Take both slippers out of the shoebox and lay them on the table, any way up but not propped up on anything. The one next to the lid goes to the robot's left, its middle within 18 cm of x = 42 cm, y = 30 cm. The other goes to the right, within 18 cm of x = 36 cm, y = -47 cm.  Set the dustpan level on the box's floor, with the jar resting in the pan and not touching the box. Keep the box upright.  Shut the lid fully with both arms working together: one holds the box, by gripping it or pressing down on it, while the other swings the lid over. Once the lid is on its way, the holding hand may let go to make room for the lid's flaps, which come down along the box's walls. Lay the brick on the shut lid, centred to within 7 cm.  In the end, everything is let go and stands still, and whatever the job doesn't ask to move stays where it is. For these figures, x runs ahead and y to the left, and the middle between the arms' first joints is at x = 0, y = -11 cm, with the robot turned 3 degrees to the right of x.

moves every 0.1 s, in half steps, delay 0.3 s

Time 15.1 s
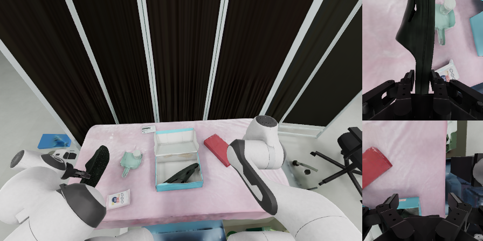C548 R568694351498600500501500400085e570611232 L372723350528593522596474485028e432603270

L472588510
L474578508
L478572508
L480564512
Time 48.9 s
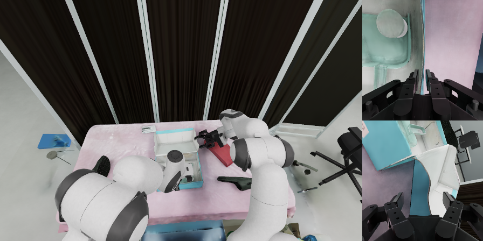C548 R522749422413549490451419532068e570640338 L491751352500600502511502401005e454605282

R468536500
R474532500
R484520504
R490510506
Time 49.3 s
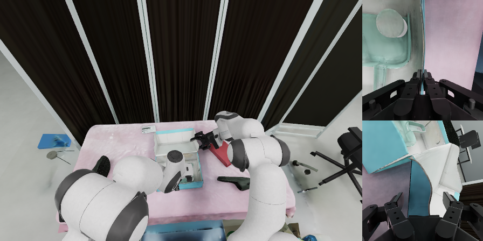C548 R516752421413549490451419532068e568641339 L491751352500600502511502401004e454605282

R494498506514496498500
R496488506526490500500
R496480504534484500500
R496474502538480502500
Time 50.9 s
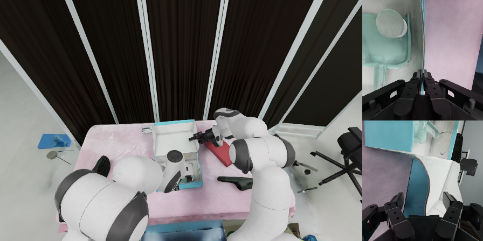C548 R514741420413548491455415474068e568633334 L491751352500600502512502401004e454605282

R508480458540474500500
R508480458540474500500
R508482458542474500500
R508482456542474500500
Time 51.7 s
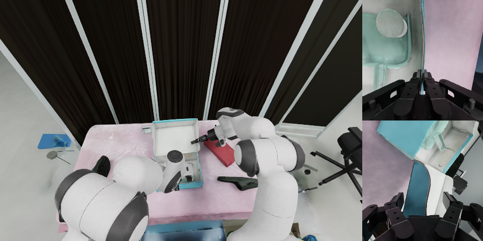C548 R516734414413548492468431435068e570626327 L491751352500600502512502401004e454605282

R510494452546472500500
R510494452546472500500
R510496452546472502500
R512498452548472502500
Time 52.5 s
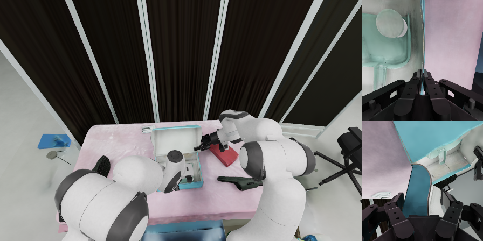C548 R518731405413548491490464407068e571621321 L491751352500600502511502401004e454605282

R508506466532480500500
R510506466534480500500
R512508468534480500500
R510508472526484498500
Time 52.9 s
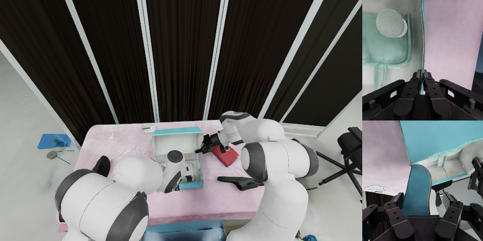C548 R519731402413548491498478403068e572619319 L491751352500600502511502401004e454605282

R508506480518490498500
R506506484510494496500
R504504488508496496500
R504504488506496496500
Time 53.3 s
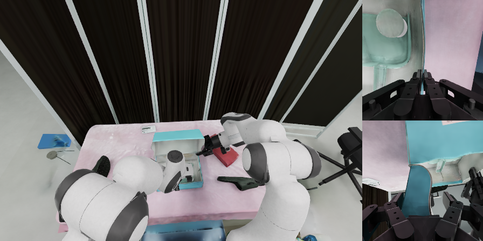C548 R520732399413548491505490401068e572619318 L491751352500600502511502401004e454605282

R506506490506496496500
R506504490504498496500
R504504492
R502502496
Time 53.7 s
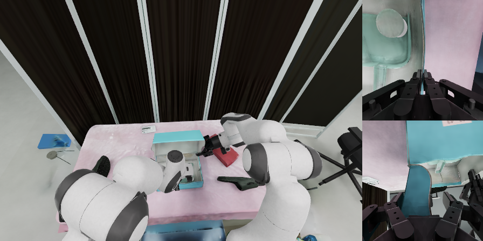C548 R520732399413549491506492401068e572618318 L491751352500600502511502401004e454605282

hold
hold
hold
hold
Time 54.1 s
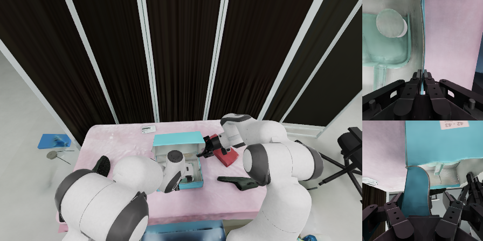C548 R520732397414550491506493400068e572617317 L491751352500600502511502401004e454605282

L500500500500500500540
L500500500500500500540
L498500498500500500540
L498502496498500500540
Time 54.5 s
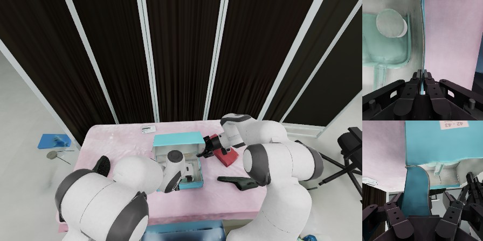C548 R520732397414550491506493400068e572617317 L491751352500600502511502401006e454605282

L496504494498500500540
L496504494498500500534
L496504494498500500525
L496504494498500500516
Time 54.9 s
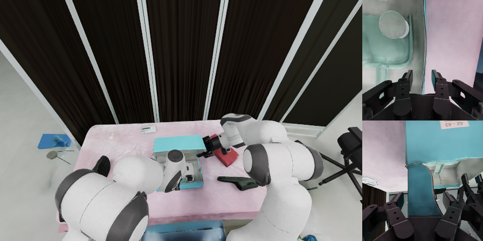C548 R520732397414550491506493400068e572617317 L492751353500600503511503401048e454605282

L496504494498500500507
L496502494
L496502496
hold
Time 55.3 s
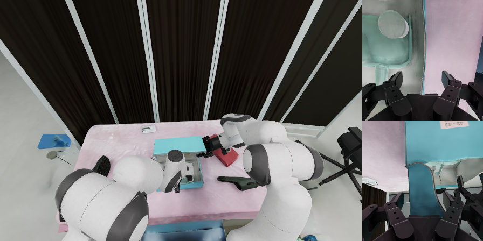C548 R520732397414550491506493400068e572617317 L491751352500600502511502401068e454605282

hold
hold
hold
hold
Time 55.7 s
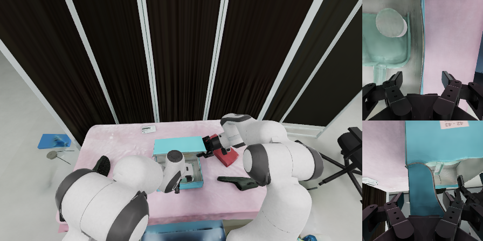C548 R520732397414550491506493400068e572617317 L491751352500600502511502401068e453604281

R502502498508494502500 L500470500
R506502494516488502500 L500442500
R508504486528480504500 L502420480
R510506480536476506500 L506404464
R510506480530480506500 L510416460
R510508474530480506500 L510424440
R508508470532480506500 L508434422
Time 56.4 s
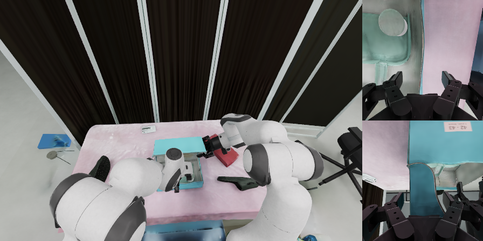C548 R521732397414551491513504401068e572617317 L491745351500600500512500401068e452603275

R508508470530480504500 L504444420
R508506470532480504500 L502442414
R510506470534478504500 L502440412
R510504474532480504500 L500444420
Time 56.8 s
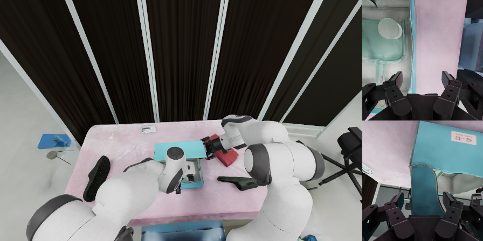C548 R522734395414550490522519404068e573617317 L493736343501600500511500401068e448603261

R514506472536478504500 L498458444506498502500
R516506470540476506500 L496472464506496502500
R516510468544474506500 L494486480504494502500
R516512468546474506500 L496492486502494502500
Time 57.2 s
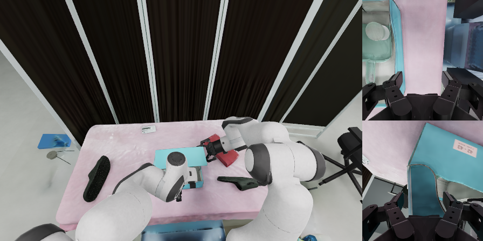C548 R523736393414550490531535411068e574617317 L494729333501600500508500400068e443604248

R512516470546474506500 L498496488502494504500
R508520470546474504500 L500496490502494504500
R504524474544476504500 L500494492502496502500
R500528476544476504500 L500494494
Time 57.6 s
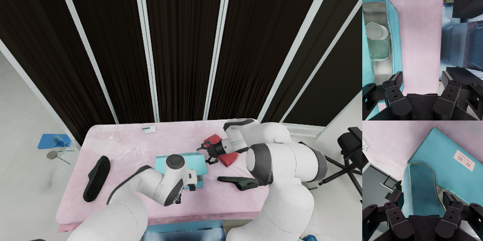C548 R525738390414549490540554426068e574617316 L493728332501600501509501400068e441605243

R498530480544476504500 L498496496
R498532484542476506500
R498534488542478506500
R498536490540478506500
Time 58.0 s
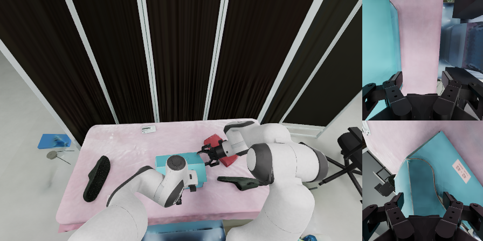C548 R526741387414550489547569445068e575618317 L494727331500600502511502401068e440605242

R498528492528486506500
R498526496526488506500
R498524498526488506500
R498524502526490504500
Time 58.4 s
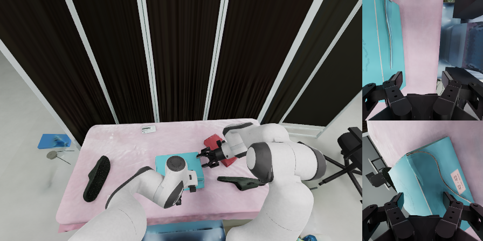C548 R525746385415551488551578465068e576619319 L493727330500600502511502401068e440606241

R498524504526490504500
R496524506526490504500
R496524506526490506500
R496520508520494506500
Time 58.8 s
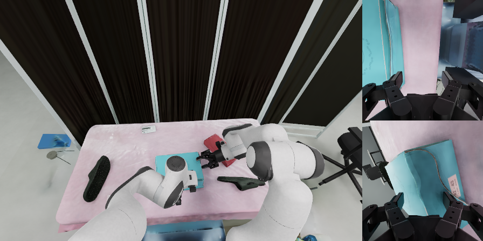C548 R525749384415551488552582478068e576620320 L493727331500600502511502401068e440606241

R498516510514498506500
R498510510508500504500
R498506512506502504500
R498504510
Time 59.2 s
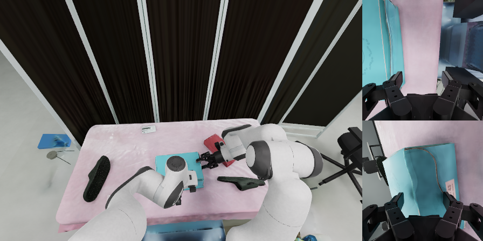C548 R525751384415551488552585488068e576621321 L493727331500600502511502401068e440606241

R496504510
R498506508
R498506504
R500504502
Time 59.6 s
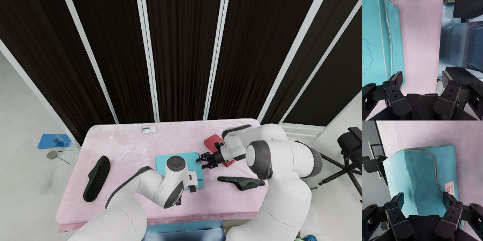C548 R525751384414550489551585490068e577622322 L493727331500600502511502401068e440606241

hold
hold
hold
hold
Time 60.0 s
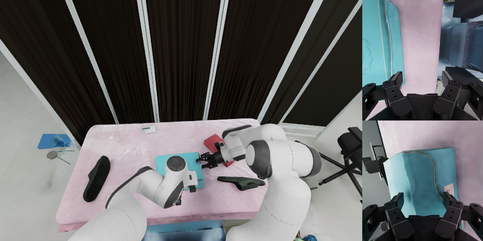C548 R525752385414549490550586490068e577623323 L493727330500600502511502401068e440606241

L502498504
L502498504
L502498504
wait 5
R528486502498500498500 L514500512502496498500
R556476506 L530500522502492496500
R580464508498502496500 L546500532504490492500
R572464502 L540504528502492494500
R564444496490504492500 L546506528502492494500
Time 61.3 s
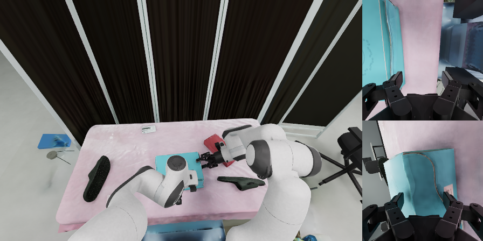C548 R527752386414550491550586490068e578622322 L495727332500600502512502401068e441605243

R554428492484506486500 L550506532502490492500
R550414490482508480500 L558504536502488490500
R536426484484506484500 L546504528502492492500
R540424482482510482500 L552506534502490490500
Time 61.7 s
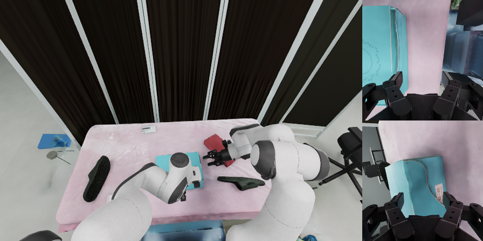C548 R538747389415553494553584488068e580620318 L500727336503600504516503401068e443604248

R544426482480514478500 L558506542502488488500
R546430484478514476500 L558504544502486488500
R554438498478516472500 L564506556502484488500
R558448512476518470500 L570506564502484486500
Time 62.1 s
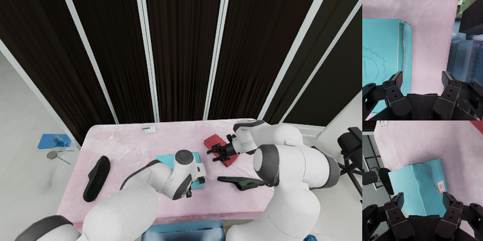C548 R544737391420560496559578479068e578614311 L507727341506600506520504402068e446603255

R550462516480518472500 L564506562502486486500
R552478534480518472500 L564508568502484486500
R552490548478518470500 L564510572502484486500
R552498552478518472500 L562508572504484486500
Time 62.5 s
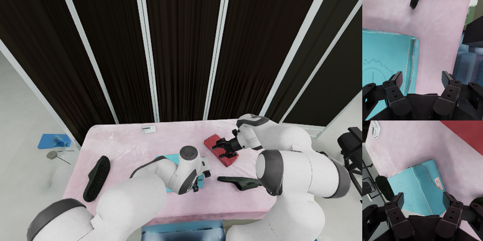C548 R552728394427569498565568467068e577611305 L516727348511599508527505404068e450603263

R552504560478518472500 L562508578504484486500
R554512566478518472500 L560510584504484486500
R556516570478518472500 L558510590504484486500
R556518572478518472500 L556510594504484486500
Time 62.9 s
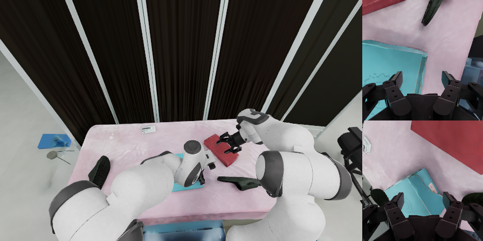C548 R559726401437577499569556455068e577611305 L524728358517598510534504406068e455603274

R556518572478518472500 L554510598504484486500
R556516572478518472500 L554510600504484486500
R544514556482514478500 L542508580504488490500
R544512556482512478500 L540506582504488490500
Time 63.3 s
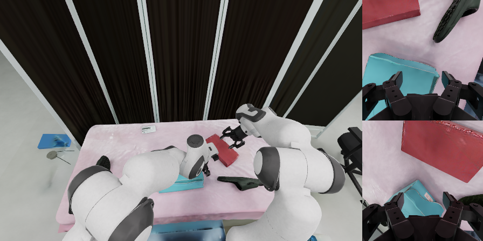C548 R567727410446584498571543444068e577614310 L531729370522597514542503409068e458606285

R548512556480514476500 L540506586506488488500
R554510560478516474500 L544504594506486488500
R544508548482512480500 L538502578506488490500
R544514550480512478500 L540508580504488488500
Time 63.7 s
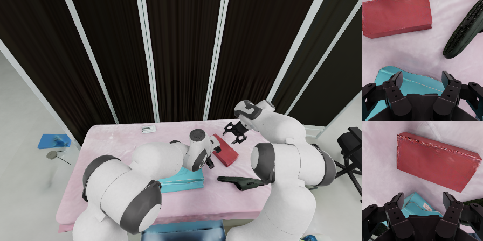C548 R573728419455589497570533436068e578618316 L537730381525595516548502412068e461610294

R546520550478514476500 L544512584506488488500
R552526556476516474500 L550514592506488486500
R542522548480512478500 L542512576506490490500
R538542542482512478500 L540530568506490490500
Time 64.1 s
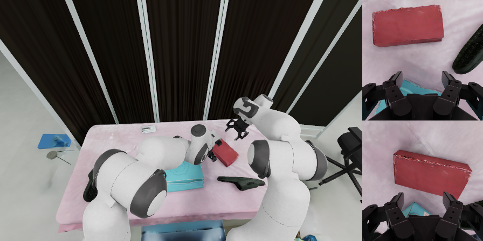C548 R579730426463593494567522429068e578623323 L541732392529594519553501415068e464614303

R536560536482512478500 L538548562506490492500
R534572532482512478500 L538560560506492492500
R528560524484508482500 L532550548504494492500
R522556518486506484500 L524548536504496494500
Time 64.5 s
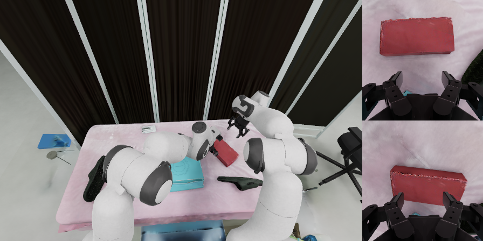C548 R584735433470595491563513424068e578630330 L546736402531592522557500418068e467620310

R516548512490504486500 L518540526504498496500
R514542508492502488500 L514532520506498496500
R514536506494502488500 L512526516506498496500
R514530508494502488500 L510520514506500498500
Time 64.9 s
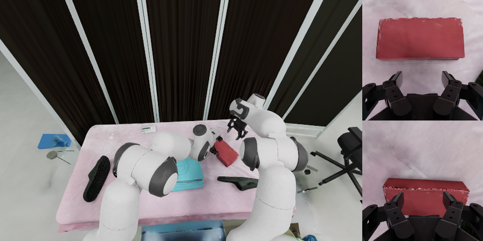C548 R586745435473596487561506421068e578636335 L548746406533592523559499419068e470627317

R514524508496502488500 L510514512
R514520508496502488500 L510508514
R514518508496502488500 L510506514506500498500
R514518508496502488500 L508506514506500498500
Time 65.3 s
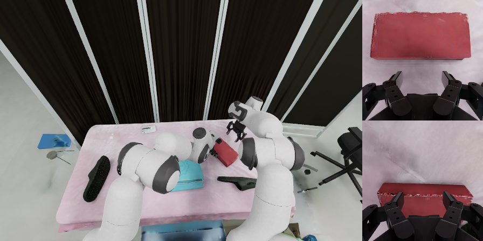C548 R586750435474595486560505420068e578639337 L548752406533592523560499420068e471630320

R514520508496502488500 L508506514506500498500
R514516508496500488500 L508502512
R514510506496500488500 L508498512506500498500
R514504506496500488500 L508492512506500498500
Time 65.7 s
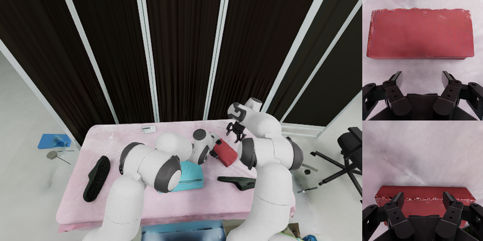C548 R586753435474595486560504420068e578641338 L549755406533592523560499420068e472632321

R514500508498500488500 L508488514506500498500
R514500508498500488500 L506486514
R514500506498500488500 L506486512
R510500506498500492500 L506490510
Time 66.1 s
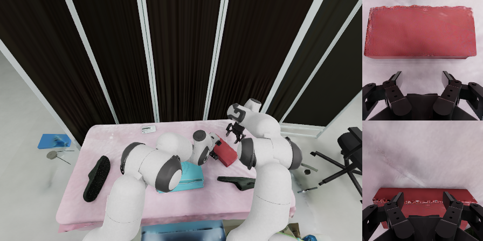C548 R586754435474596485560504420068e578642339 L549756406533592523560499420068e473633321

R504502504 L504494504
R504502500 L502496502
hold
R502500496
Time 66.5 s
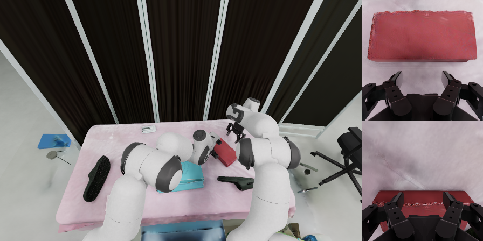C548 R587754436479597485560501420068e577642339 L550755408533591525560500420068e473633321

R500498496
R498496498
R498496498
R498496496
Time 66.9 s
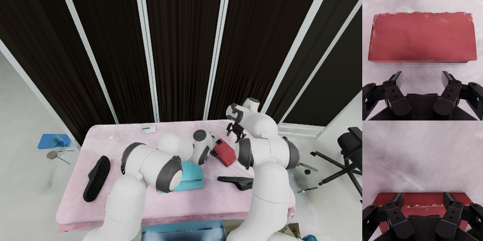C548 R588755436480597485560500420068e577643339 L550755408534591525560500420068e473633321

R498498496
hold
hold
hold
hold
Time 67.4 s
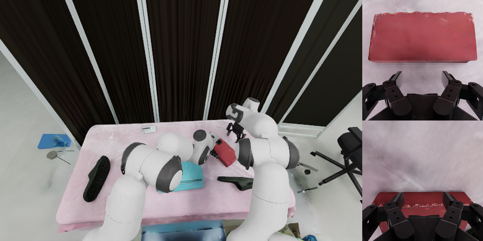C548 R587754436479597484560500420068e577643340 L550755408533591525560500420068e473633322

R496528496 L504528500
R494552492 L508554502
R492570492 L512570504
R492564494 L512564506
R482552492 L522554516
R476538490 L528538524
R470526488 L530526530
